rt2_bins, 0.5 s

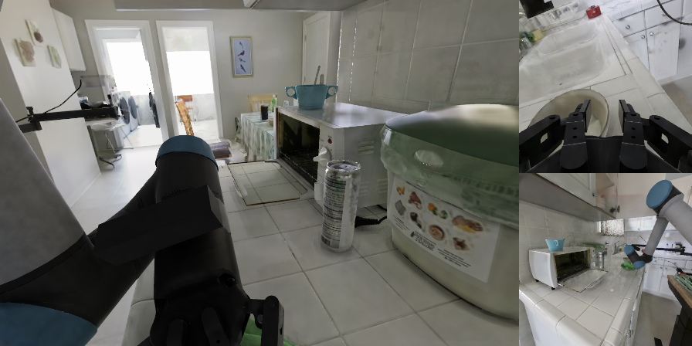R 411 -383 83, -17 -90 -40, -91 31 -28, 33. Camera 411 -460 305, 40 84 -37, 90 -44 -4

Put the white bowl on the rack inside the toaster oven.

0 127 123 122 128 128 128 157
